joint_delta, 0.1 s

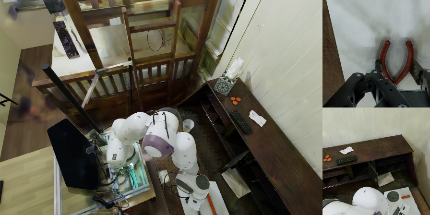R joints -20 31 -26 -137 9 174 46, 320 -420 13, -5 -25 -97, 100 -9 -3, 49. Camera 116 -336 1182, 18 49 -85, 94 -35 0

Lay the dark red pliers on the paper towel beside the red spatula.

R496508501509501514501460
